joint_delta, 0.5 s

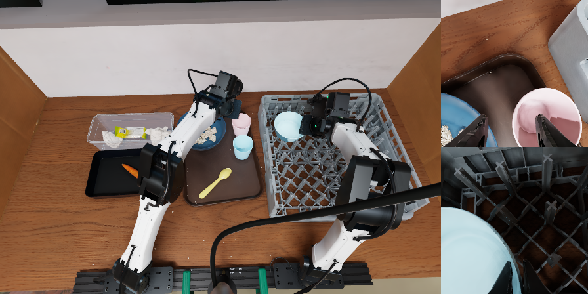R joints -11 108 76 -21 -15 -2, 482 -313 131, 61 13 -78, -3 -98 -19, 7. L joints -29 141 131 -42 2 -9, 554 -53 146, 55 -31 -78, -38 -92 10, 34. Camera -13 2 849, 50 -1 -87, -3 -100 -1

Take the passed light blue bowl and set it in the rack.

R500500500500501500493 L500500494500500500500
